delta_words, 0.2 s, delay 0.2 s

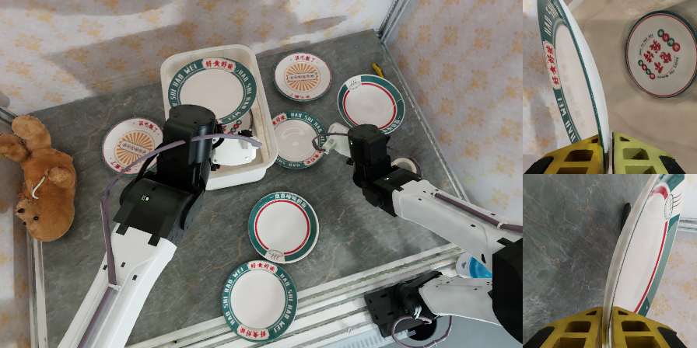R 271 654 316, 28 53 80, 16 -84 51, 5. L -104 494 254, 1 61 79, -3 79 -61, 5. Camera 753, 0 95 30, 100 0 0

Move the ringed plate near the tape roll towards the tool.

R left 3 up 3 near 35 tipnear 1 cw 1 tipright 1 close 5 L left 2 down 30 away 13 tipnear 3 close 5
